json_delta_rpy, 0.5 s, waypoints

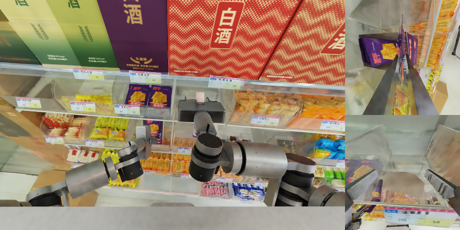R 515 -95 419, 89 -3 -46, -3 -100 0, 78. L 492 107 141, 59 -19 -78, -80 -2 -60, 5. Base. Camera 84 2 906, 59 0 -81, 0 -100 0

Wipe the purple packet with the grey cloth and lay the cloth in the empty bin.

{"right": {"position": {"x": 2.5, "y": -3.1, "z": -3.6}, "rotation": {"roll": -0.1, "pitch": 1.3, "yaw": -0.3}}, "left": {"position": {"x": -33.4, "y": 1.1, "z": 46.5}, "rotation": {"roll": 0.5, "pitch": -4.9, "yaw": -1.6}, "grip": 0.00}, "base": {"forward": -0.1, "left": -0.1, "turn_left": 0.0}}
